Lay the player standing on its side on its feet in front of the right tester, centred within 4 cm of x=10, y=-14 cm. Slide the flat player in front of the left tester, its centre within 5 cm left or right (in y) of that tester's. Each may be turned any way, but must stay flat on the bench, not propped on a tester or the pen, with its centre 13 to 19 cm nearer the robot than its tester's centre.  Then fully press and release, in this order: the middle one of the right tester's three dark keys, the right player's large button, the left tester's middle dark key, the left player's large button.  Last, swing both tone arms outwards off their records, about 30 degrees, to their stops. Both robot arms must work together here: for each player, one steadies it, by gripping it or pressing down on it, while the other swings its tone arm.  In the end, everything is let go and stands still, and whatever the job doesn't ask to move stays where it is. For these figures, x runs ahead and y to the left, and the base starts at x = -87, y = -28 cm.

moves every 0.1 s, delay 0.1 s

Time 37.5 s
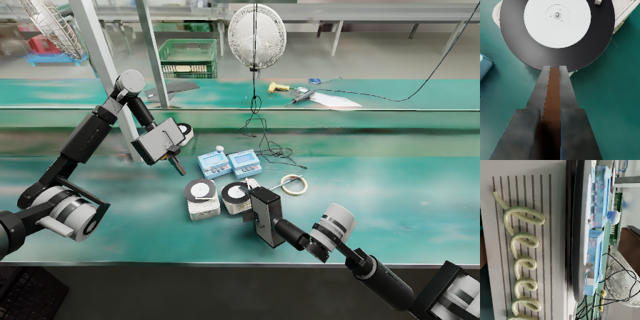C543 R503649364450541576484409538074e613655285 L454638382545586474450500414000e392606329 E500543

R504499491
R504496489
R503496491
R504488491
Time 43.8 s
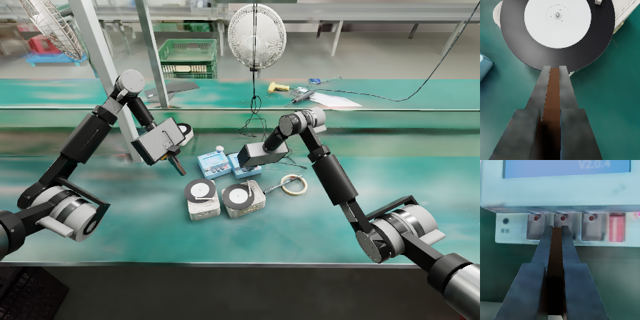C543 R508651400469588536591516538000e579622315 L454638382545586474450500414000e392606329 E500543

hold
hold
R500501500
R500502500
R500502500
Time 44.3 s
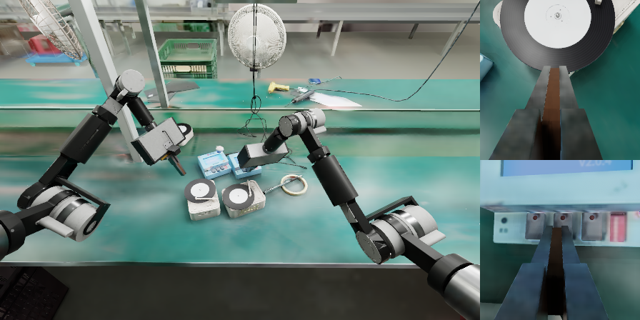C543 R508651400469588536591516538000e579622315 L454638382545586474450500414000e392606329 E500543

R500502500
R500502500
R500500500
hold
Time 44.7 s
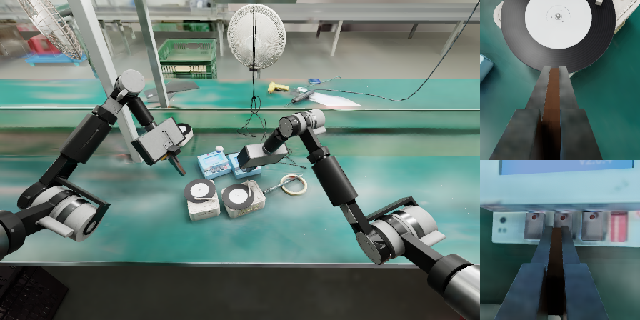C543 R508652400469588536591516539000e579623314 L454638382545586474450500414000e392606329 E500543

R500500500
R500499500
R500498499
hold
R500492497
R501486495
R501483493
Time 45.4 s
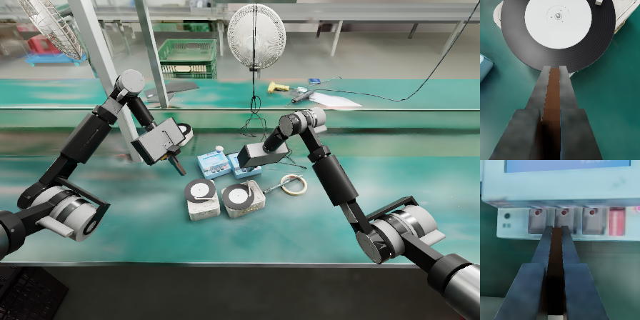C543 R508650399470588536591516538000e579622315 L454638382545586474450500414000e392606329 E500543

R502483490
R501490495
R500498500
hold
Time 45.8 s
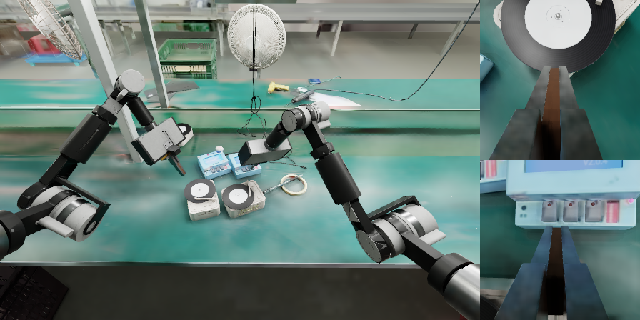C543 R509645396469588536591516538000e579622315 L454638382545586474450500414000e392606329 E500543

hold
R501498495e502502499
R505496482501502497500e506506498
R509497468502505493500e511510498
R511499457502505492500e514512497
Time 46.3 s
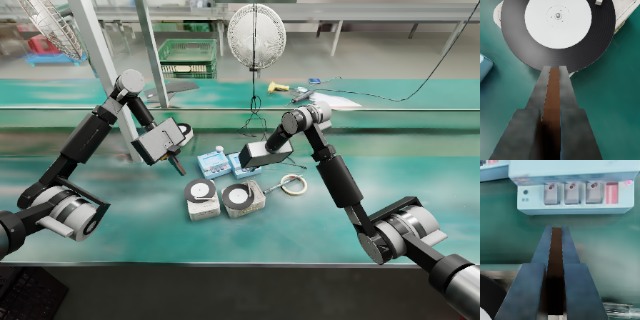C543 R511644390474589537593512536000e581624314 L454638382545586474450500414000e392606329 E500543

R512502453503504492500e515513496
R511505458503503493500e513511496
R507505473502502496500e509507498
R503502490e503502499
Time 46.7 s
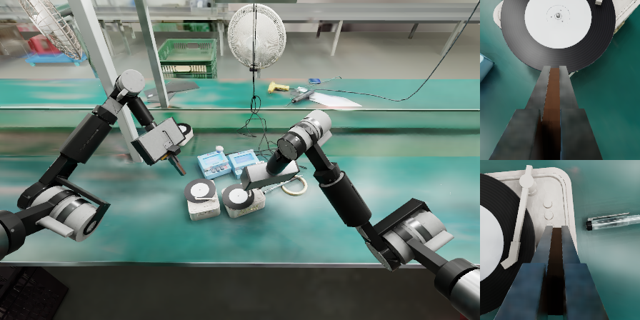C543 R515645372486590542595501530000e586628313 L454638382545586474450500414000e392606329 E500543

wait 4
R499501500
hold
R500501500
R499502500
R499502500e494503495
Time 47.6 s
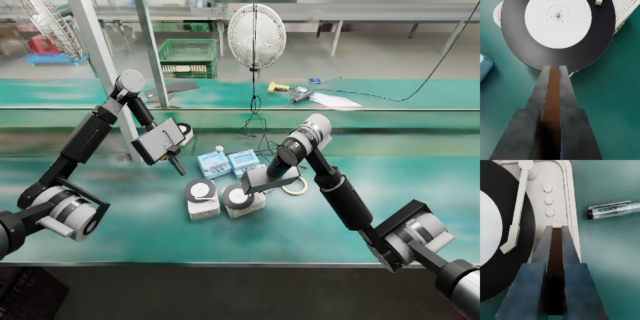C543 R516645370486590542595500530000e587629312 L454638382545586474450500414000e392606329 E500543

R499502500e493504494
R499502499
R499502499499499499500
hold
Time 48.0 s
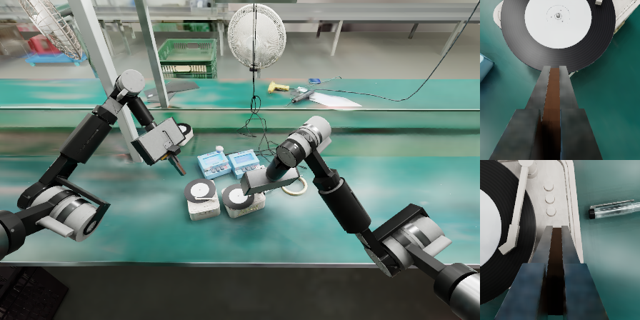C543 R516647370487590542595500530000e585631311 L454638382545586474450500414000e392606329 E500543

R499501500
R499502500
Re496504495
R500502500e496504494
